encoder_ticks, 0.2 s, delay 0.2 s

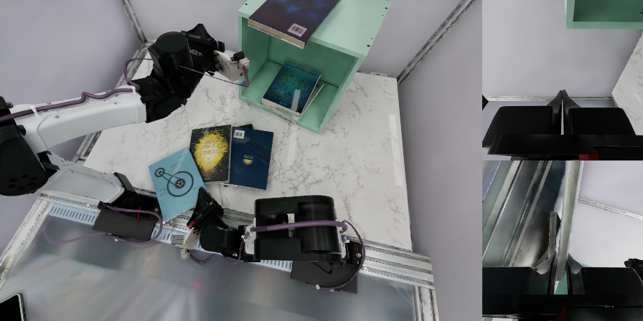R joints 100 116 31 63 43 -84, 74 91 54, 56 78 -28, 4 32 95, 13. L joints -38 79 57 21 -29 90, 405 135 352, 99 -16 -1, -1 -1 -100, 0. Camera -93 -68 717, 41 9 -91, 21 -98 0
3183,3370,2403,2760,2543,1096,13,1615,2944,2701,2289,1722,3072,0

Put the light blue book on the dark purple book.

3201,3224,2392,2674,2554,1046,0,1615,2944,2701,2289,1722,3072,0
